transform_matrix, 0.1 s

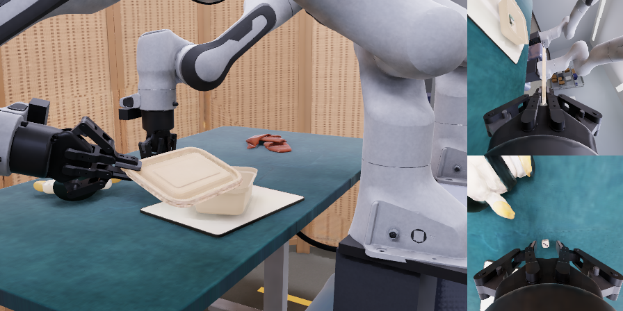R 563 227 36, 0 0 -100, 21 -98 0, 44. L 298 575 160, -68 -69 -25, -35 1 94, 8. Camera -232 1062 340, 56 -80 -22, -82 -57 0
right matrix: 0.979 0.206 0.002 0.563 0.206 -0.979 0.001 0.227 0.002 0.000 -1.000 0.036; gripper: 0.044
left matrix: 0.647 -0.354 -0.675 0.298 -0.720 0.010 -0.694 0.575 0.253 0.935 -0.249 0.160; gripper: 0.008

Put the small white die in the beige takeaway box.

right matrix: 0.979 0.204 0.003 0.563 0.204 -0.979 0.000 0.229 0.003 0.000 -1.000 0.033
left matrix: 0.647 -0.355 -0.675 0.298 -0.719 0.009 -0.695 0.575 0.252 0.935 -0.249 0.160; gripper: 0.000
